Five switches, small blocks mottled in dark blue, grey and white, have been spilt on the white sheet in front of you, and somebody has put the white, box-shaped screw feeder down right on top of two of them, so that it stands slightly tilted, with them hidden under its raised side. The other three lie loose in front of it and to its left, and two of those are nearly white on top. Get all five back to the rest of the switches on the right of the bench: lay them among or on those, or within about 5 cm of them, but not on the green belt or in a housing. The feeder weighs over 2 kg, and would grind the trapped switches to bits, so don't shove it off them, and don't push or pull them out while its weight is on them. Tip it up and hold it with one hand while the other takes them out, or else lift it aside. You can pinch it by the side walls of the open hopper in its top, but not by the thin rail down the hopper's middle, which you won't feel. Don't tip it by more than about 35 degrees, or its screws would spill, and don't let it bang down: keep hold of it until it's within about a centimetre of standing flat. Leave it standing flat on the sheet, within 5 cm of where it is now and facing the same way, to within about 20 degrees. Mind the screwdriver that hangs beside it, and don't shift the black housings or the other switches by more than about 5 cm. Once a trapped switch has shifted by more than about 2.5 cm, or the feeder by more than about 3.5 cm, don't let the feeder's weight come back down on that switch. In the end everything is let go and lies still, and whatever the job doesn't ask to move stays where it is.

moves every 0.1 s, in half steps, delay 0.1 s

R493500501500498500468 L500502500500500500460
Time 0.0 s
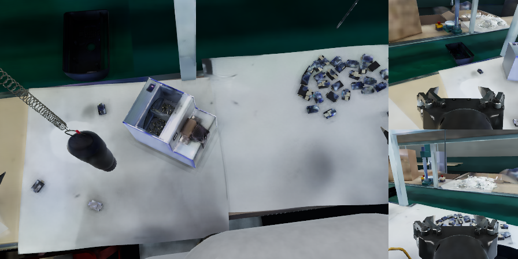C573 R617680313455529584588501547088e608682175 L397680283523557579597496475088e419643142

R484498501499496499468 L501502499500502500460
R475498503499494499478 L501504499500502500468e493460496
R469498503499494499494 L500506500500502500487e493448496
R469500503496494499500e516476490 L499510496
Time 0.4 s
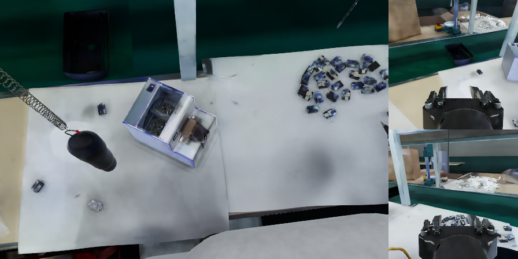C573 R614680313453530583587501549057e609681175 L397680283524556579596496474047e419640142

R475500503496494499500e520472489 L500506497499502501500
R475502500497494497500 L499504499e493472501
R472500500499494499500 L501504499500504500500e492466503
R467498501499494499500 L500508497
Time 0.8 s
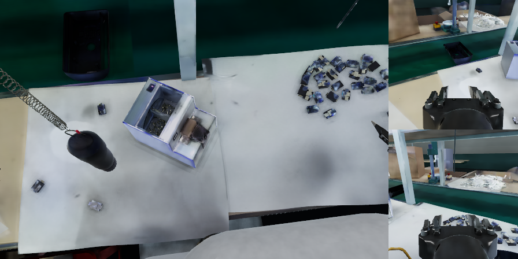C573 R608680313450532580585501553057e612678173 L397681283525557578596497472045e418635142

R469498503497494497500e518480496 L499506499499502499500
R472500503497494497500e523474494 L501504499499502499500
R470500501496492499500 L501506499499504501500e494478503
R467500501497492500500 L501506499e494474503
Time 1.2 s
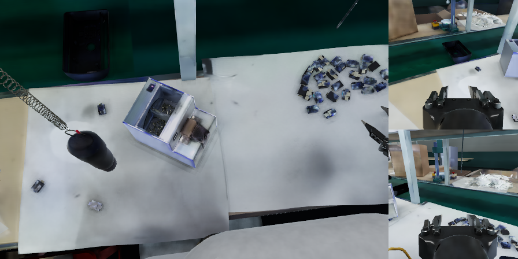C573 R603679314447534578583501556057e614675173 L397682283526557577595496470045e417632142

R467498501499494499500 L500506497
R469498503497494497500e518478499 L500504500500502500500
R472498503497494497500e524472499 L500504500
R470500501497492497500 L501506499500504500500
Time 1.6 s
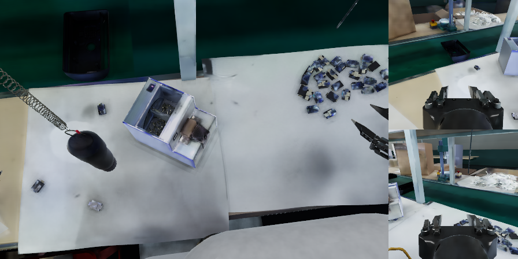C573 R596679314444536575580501559057e617673174 L397683283527558577595497469045e416629143

R469500500499492499500 L501506499
R467498501499494499500 L501506499
R469498503499494499500e523476503 L501508499499504499500
R469498503499494499500e528468503 L501506499e493488504
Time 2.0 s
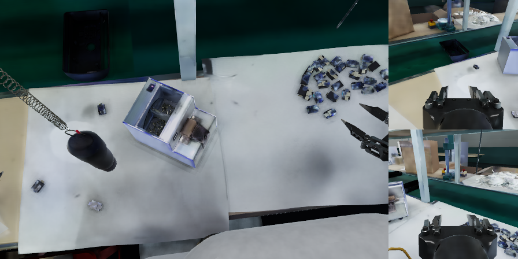C573 R591678315442537572578501562057e620670174 L398684282529558576594497467045e415629143

R472502500496494499500 L499506499
R469500500497492497500 L500506497499502501500
R467500501497492497500 L500506500
R469500503497494497500e525474509 L501506499500504500500
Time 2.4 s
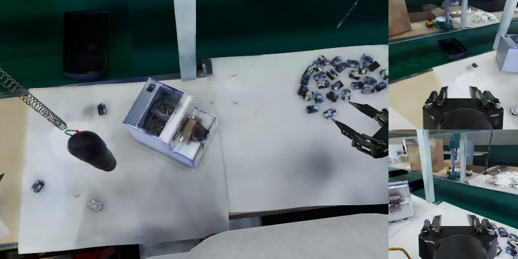C573 R585678315439539569575501566057e624666176 L398685282530558575594496465045e414628144

R472496503499494499500e527470507 L501506499
R470500499499492499500 L500506497
R470500501499494499500 L501506499500504500500
R469498503497494497500 L501506499
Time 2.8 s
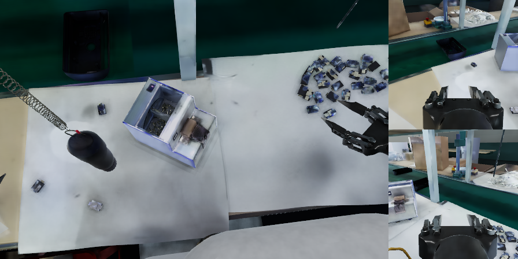C573 R580678316437541566572501569057e629662178 L398686282532558575593496463045e414628144

R467496501497492497500e530468516 L501506499
R470496501499494499500e530464513 L501506499499502501500
R472502500499494499500 L501506499
R470498501499494499500 L501506499500504500500
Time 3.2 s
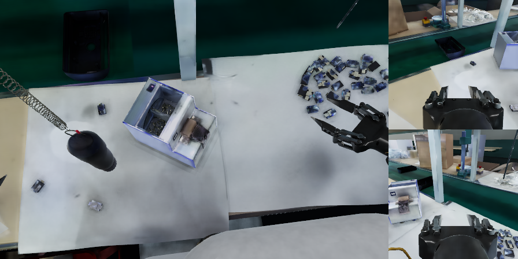C573 R574678316435543562570501572057e634657181 L398687281532559574593497462045e413628144

R469498503499492499500 L501506499
R467496501500492497500e528468523 L500508497500504500500
R472498503499494496500e528462520 L501506499
R472500500497494497500 L501506499
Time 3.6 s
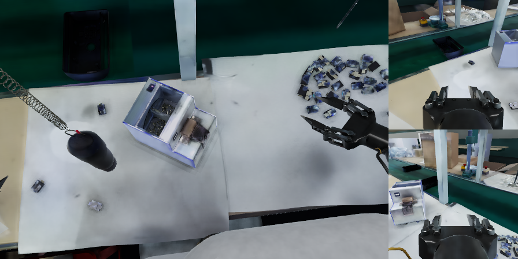C573 R568677317432544559566501575057e638654185 L398688281534559573591497460045e412627145

R472498500499494499500 L501506499499502501500
R469498500499494499500 L501506499499504501500
R467498501497494497500e527466530 L501506499
R470498501497494497500e527460530 L500506497
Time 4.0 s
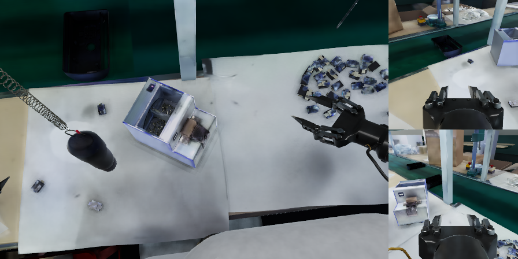C573 R561677317431546555563501578057e642650190 L399689281535559573591497458045e412627146

R472500500499492496500 L503506497499504499500
R473498501500492497500 L501506499
R470498501499494499500 L500506500
R470498501499494499500e520472534 L501506499500502500500
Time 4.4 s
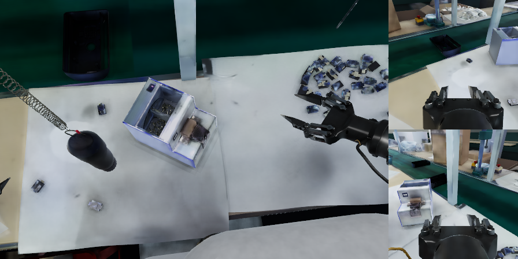C573 R557677317429548552560501580057e646645196 L399689281537559572590497457045e411627146

R470498501499494499500e520468534 L501506499499504501500
R472500500497494497500 L501506499
R472498500499492496500 L501506499500504500500
R470496501500492497500 L500506497
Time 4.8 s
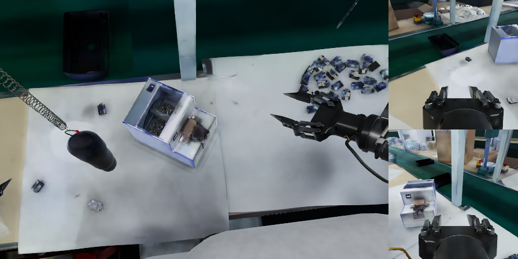C573 R550676318428550548556501583057e650640204 L399691280538560571589497454045e410627147

R470496504500494497500 L500508497
R473498501499494499500e513472535 L501506499500502500500
R472498500499494499500e511470537 L501506499
R473500501499494496500 L501506499499504501500
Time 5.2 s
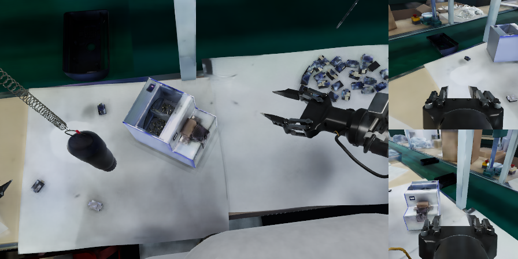C573 R544676318426551544552501585057e652637212 L399692280539560570588497453045e410627147

R470500501499494496500 L501506499
R470498501499494499500 L501504499500504500500
R472496500499494499500 L501504499
R475498503500494497500 L501506499
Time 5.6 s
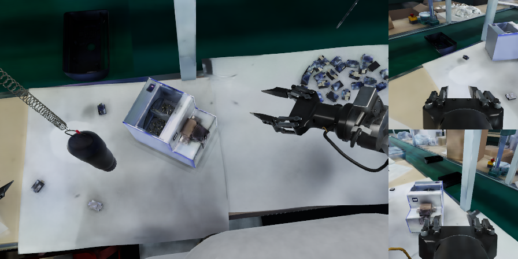C573 R539676319426553541549501587057e653634219 L400692280540560569587497452045e409627148

R473498504500494497500 L501506499500504500500
R472498503499494499500 L501506499
R472498503499494496500 L500508497
R475498503499494496500 L501506499499502501500
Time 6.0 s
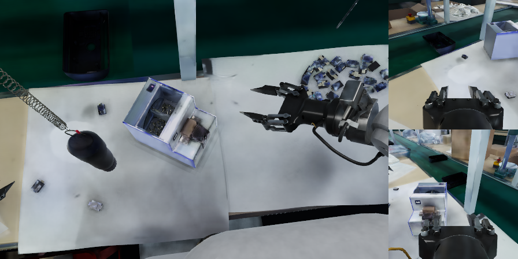C573 R533675319425555537545501589057e654630228 L400694279542560568586497450045e408627148

R473498504500494497500 L501506499
R475498506500494497500 L501506499500504500500
R472498503500494497500 L501506499
R472496506500494497500 L499506499500504500500
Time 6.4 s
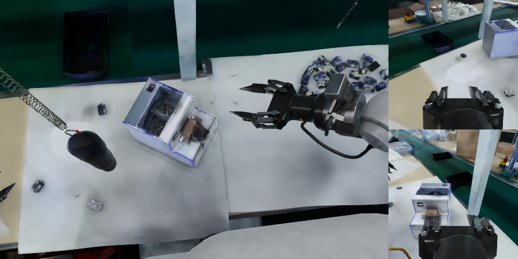C573 R528675319425556534541500591057e654627236 L400694279542560567586498448045e408627149

R475498503499494499500 L501506499
R476498504499494499500 L501506499
R473496504500494497500 L501506499499502501500
R472496506500494497500 L501506499
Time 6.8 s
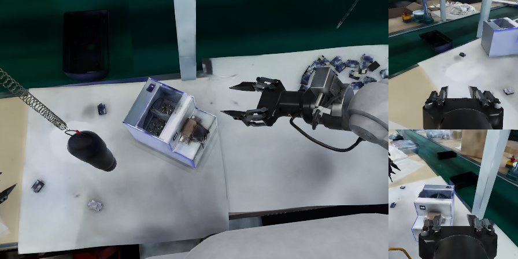C573 R522675320424558530537501593057e653624244 L400695279543561567585498447045e407627149

R472496506500494497500 L501504499500504500500
R475496506 L501504499
R475496506500494497500 L500506500500504500500
R473496504500492497500 L501506499
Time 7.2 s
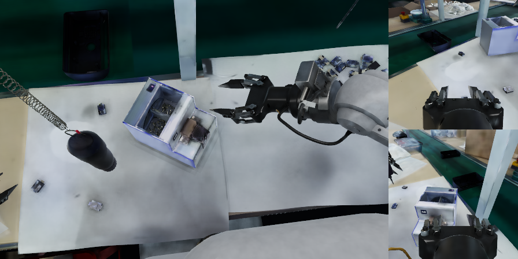C573 R516674320424559526533501594057e650620253 L401696279545561566584498445045e406627150

R472496506500494497500 L501506499
R472496506500496497500 L501506499499502501500
R473496504500494497500 L501506499
R475498503500494497500 L501506499500504500500
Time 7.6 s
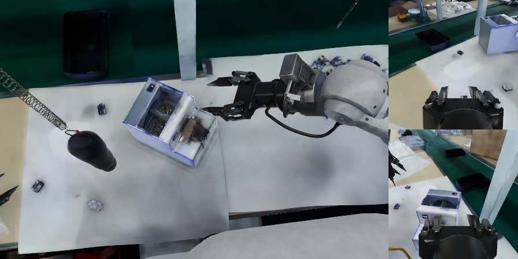C573 R510674321424561522529501596057e647616262 L401697278545561565583498444045e406626151

R473498504500494497500 L501506499
R472498506500494497500 L500508497500504500500
R472498506500494497500 L501506499
R476498504e477468531 L500506500
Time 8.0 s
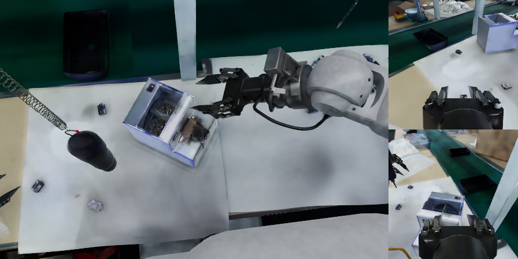C573 R505673321424562519525500597057e643613268 L401698278547561564581498442045e405626151

R476498504500496497500e474462531 L501504499499502501500
R475500506500494494500 L501504499499504501500
R472500506500496494500 L501504499
R472498506500496494500 L500506500
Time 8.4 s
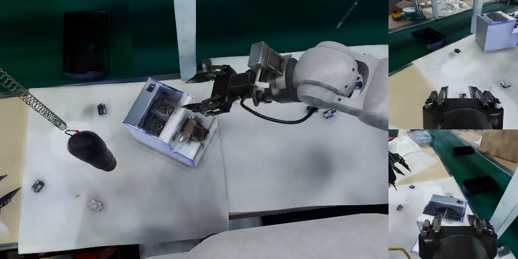C573 R499673322425565516521500598057e638607275 L401699278548562562580498441045e404626152

R475496506 L501506499500504500500
R475498508500498494500e466458525 L501506499
R473502507499498493500e458450528 L500506497
R473500507501496493500 L500508497500502500500
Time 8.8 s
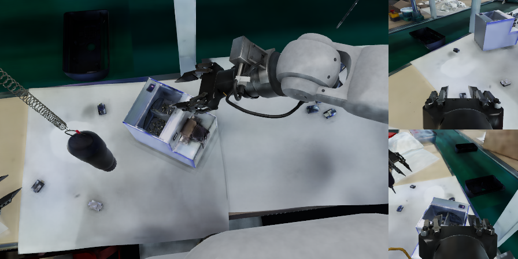C573 R494673322427567514519501598057e632602281 L402700278549562562579498439045e404626153

R475502508501498493500 L501506499500504500500
R476502507499498493500 L501506499
R473500507499498493500e452452520 L501506499500502500500
R472502508500500492500e446442517 L501506499499504501500
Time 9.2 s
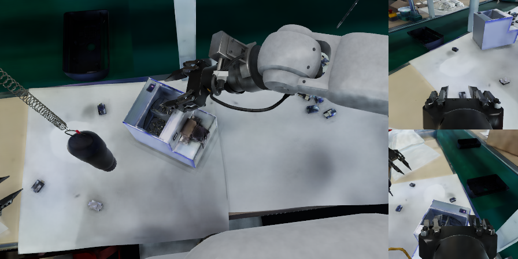C573 R487674323431571511517501599057e622595287 L402701277550562561578498438045e403626153

R475502508501500490500 L501506499
R475502508501500490500 L500504500
R475502508500500492500 L501504499500502500500
R473500507500498492500e445450507 L501506499
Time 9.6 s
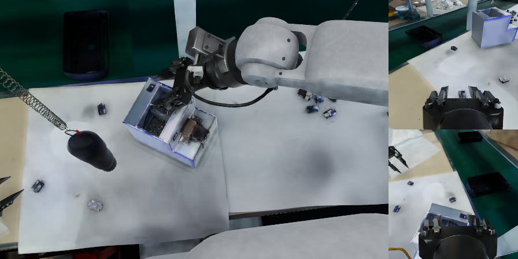C573 R482675324436576511517500599057e612586291 L402702277550562560577499436045e402626154

R475500508500500492500e438442503 L501506499500504500500
R473500510501500490500 L501506499
R473504510500500492500 L501506499500504500500
R475502508501500493500e443462500 L500506497
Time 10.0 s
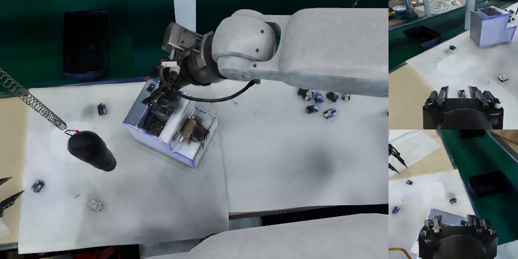C573 R477676325441580510516500599057e600578293 L402703277552563558576499435045e402626155

R475502508501500493500e438454494 L501506499
R475502508501498490500 L501506499499504501500
R473502510500500492500 L501506499
R472500508500500492500e438470494 L501504499
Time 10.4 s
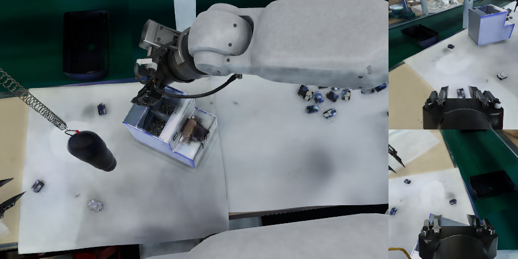C573 R471677325446583510516499599057e589572293 L402704277553563557574499433045e401626156

R473502507500498492500e436468490 L501506499500502500500
R476504510501498493500 L501506499
R477508511500498494500 L500506497500504500500
R475512506500498494500 L500506497
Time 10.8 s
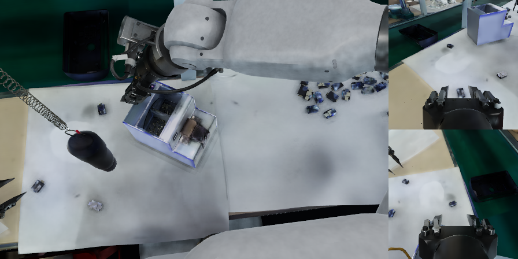C573 R467678326450586509514498599057e579569293 L403705276553563556573499432045e400626156

R473512504500496494500e450494501 L501508499500504500500
R480508503e460492497 L501506499
R486512508500496497500 L501504499
R486518508500494497500 L501506499499502501500
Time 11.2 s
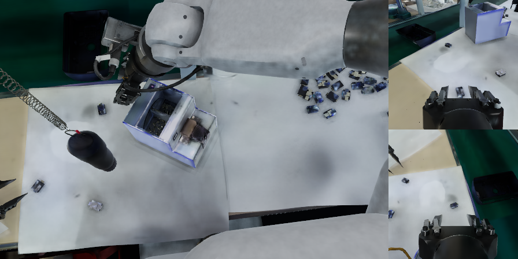C573 R462680327452588507511499599057e571569294 L403706276554563555572499431045e399626157

R482524504501494499500 L501506499499504501500
R482524504501494499500 L503506500
R489520503 L501506499
R489520503500494500500 L501506499500504500500
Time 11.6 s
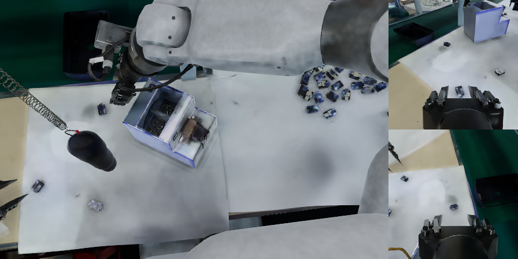C573 R459684327453588505507498600057e567571296 L403707276555564554571499429045e399626158

R489524503500492500500e496528521 L501506499
R487530501500492500500e494534525 L500506497
R484526501499492501500 L500506497500502500500
R484522501499492501500 L501506499
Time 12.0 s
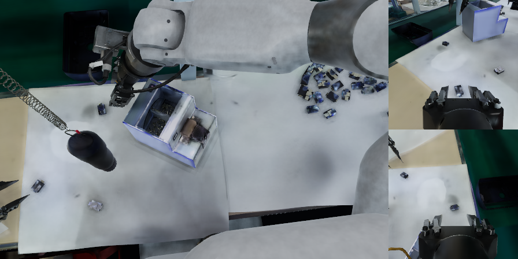C573 R457689328453588503502498600057e565576299 L403708275556564553570499428045e398626158

R486524503499492501500 L501506499500504500500
R489526503500492500500 L501506499
R489528503501494501500e499536521 L500506500499504501500
R486528500501492501500e501540524 L501504499
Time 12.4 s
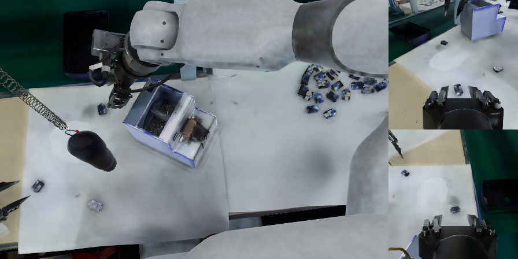C573 R454695328452588500495497600057e562581302 L403709275557564552568499427045e398626159

R489524500499494501500 L501504499
R486520503499494501500 L501504499500504500500
R484522501499492501500 L501506499
R487524501500492500500e497536517 L501506499
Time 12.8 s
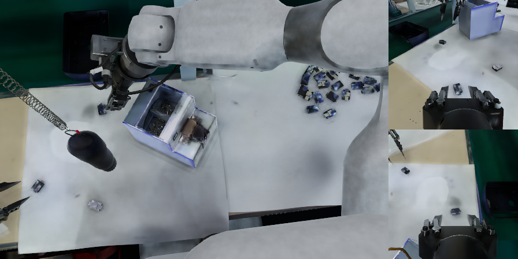C573 R451699328452587496490498599057e561587306 L404710275558564550566499425045e397626160

R492522503e504538518 L500506497
R489516500499496501500 L500504500500502500500
R490514501499494501500 L500504500
R492512503
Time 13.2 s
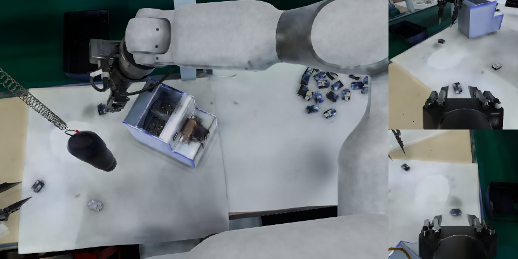C573 R450703328452587495486498599057e561592308 L404711275558564550566499425045e396626161

R494514503500498500500e503524511 L501502499500502500500
R494514500500496500500e506528511 L501502499
R493510499 L501504499
R494508503500498500500 L500504500500502500500
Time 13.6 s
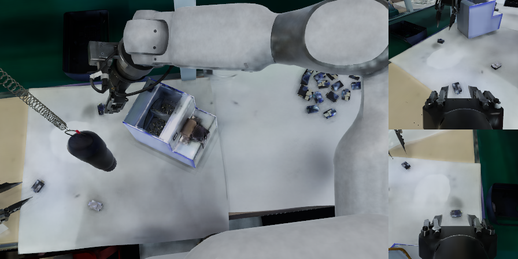C573 R448706329452587493483498599057e560596310 L404711274559564549565499424045e396626161

R494508500501496501500
R493510499e501520507 L500502500
R497512500500498500500e503524508 L501502499501502501500
R494508500
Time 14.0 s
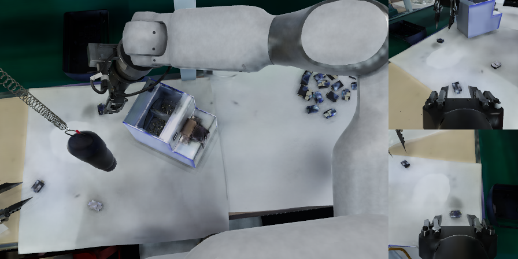C573 R447708329452587493481498598057e560599311 L404712274559565549564499423045e396626162

R494506503499498501500 L501502499
R494508500500496500500
R494510500 L500502500500502500500
R496510499500496500500e501524507
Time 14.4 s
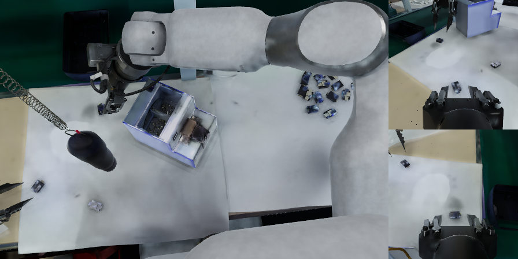C573 R446709329451587492480498598057e559601311 L404712274559564549564499423045e396626162

R497512500e504526507 L500502500
R494506500
R496502501
hold
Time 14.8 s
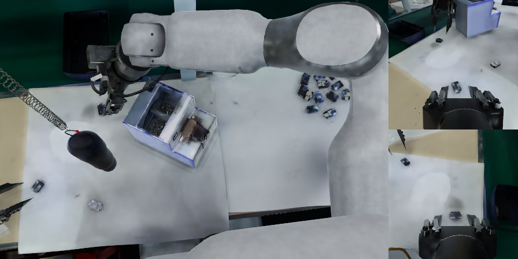C573 R446711329451587491478498598057e559604312 L404712274559564548564499423045e396626162

hold
hold
R499508499 L503506503500494500500
R497512500 L506512506500486500500
R497514500500498500500 L508512503499484499500
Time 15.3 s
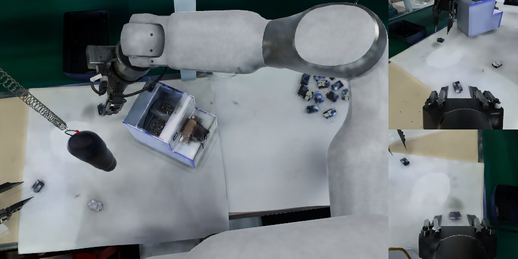C573 R445712329452587491478498598057e559605312 L404713275557564551567500426045e396626161

R497514500 L508510503499486499500
R499514501e503522506 L507510504500488500500
R499512501e506524506 L507508501500488500500
R499508501 L507508501499488499500
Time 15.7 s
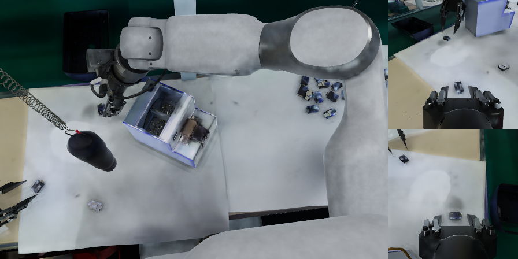C573 R445714329452587491477498597057e558607313 L405715276552564556573500432045e398626158

R499508501 L507508501499490499500
R499508501 L506508503500490500500
R499508501 L504508501500490500500
R499508501 L506508500499490499500
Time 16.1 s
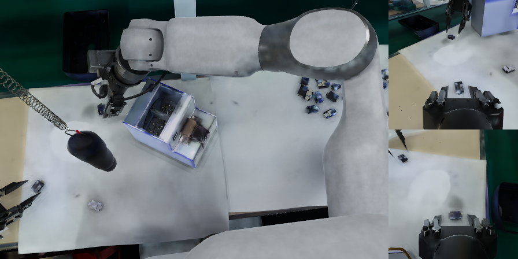C573 R445716329452587490478498597057e559610313 L406716277548565559578500437045e400626156

R499510501 L506508503499490499500
R499510501e501520504 L506506503500490500500
R499510501500498500500e503522503 L506506503500490500500
R497508500 L506508503499488499500
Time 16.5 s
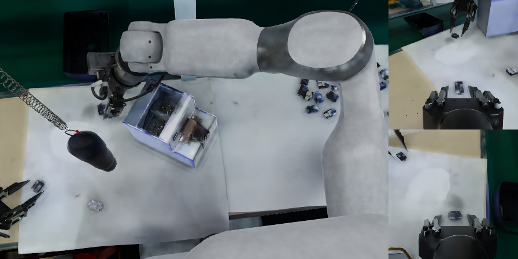C573 R444717329452587490477498597057e558612314 L406718278544565562582500443045e402626154

R499508504 L506508503499488499500
R499504501500500500460 L504504501500494500460
R499502501500500500460 L503500500500498500460
R500500500500500500460 L500498500500500500467
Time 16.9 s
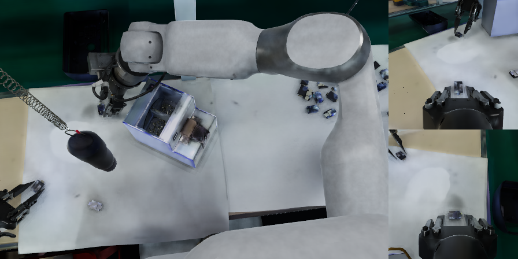C573 R444719329452587490477498597037e558613314 L407719278540565564585499447025e403627153

R500500500500500500471 L500498500500500500483
R500500500500500500471 L500500500500500500483e504508496
R500502500500500500471 L500500500500498500483e504508496
hold
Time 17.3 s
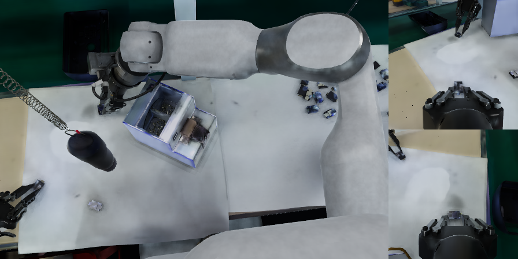C573 R444719329452587490477498597030e558613314 L407719278540565564585500447018e403627153

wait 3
R503492500
R503486500
R504468499
R504452496500498503490
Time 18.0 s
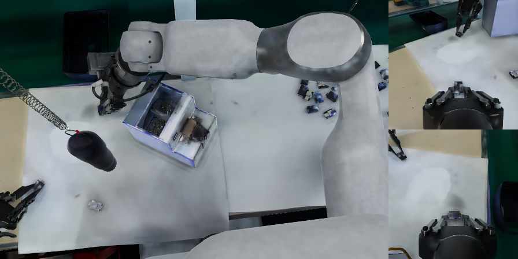C573 R444717329452587490477498597030e559612314 L407719278540565565585499448018e404627153

R499442482500496506490
R494442469499494507490
R487446456497492508490
R485448450497492508490
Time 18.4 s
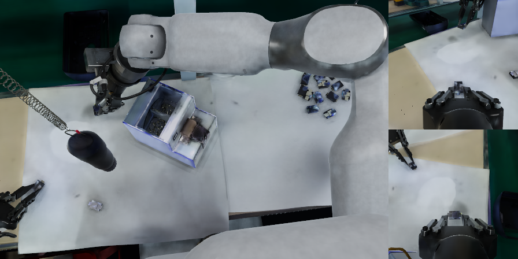C573 R444707324449585487474498596030e562607313 L407719278540565565585499448018e404627152

R483448446497492508490
R483448446499492510490
R490452450499492510490
R497456449497492508490
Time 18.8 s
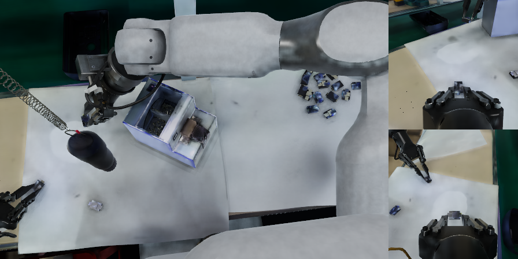C573 R441698313445582483468499595030e566604312 L407719278540565565585499448018e404627152

R514464455497498508490
R528474458499500507490
R548484458499502504490
R555488456499504501490e558474485
